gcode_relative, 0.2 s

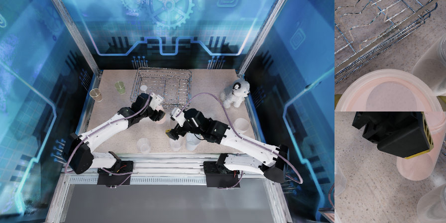R 176 -23 229, 42 68 -60, 85 -53 0, 92. L 291 60 182, 55 -49 -68, -68 -74 -1, 65. Camera -170 1 957, 50 1 -87, 1 -100 0

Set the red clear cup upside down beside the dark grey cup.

T1 G91 G1 X0.0 Y0.0 Z0.0 A0.0 B0.0 C0.0 S93.0
T2 G91 G1 X-0.8 Y-10.7 Z-20.2 A0.0 B0.3 C-0.5 S54.4
